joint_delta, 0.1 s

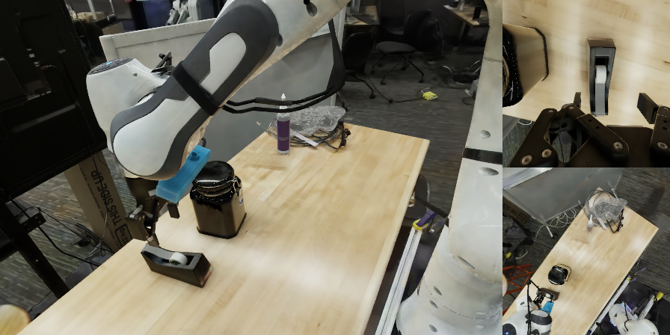R joints -6 9 26 -124 -6 132 7, 526 182 145, 0 0 -100, -26 97 0, 75. Camera 112 421 599, 48 -66 -58, -83 -55 -6

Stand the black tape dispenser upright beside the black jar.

done
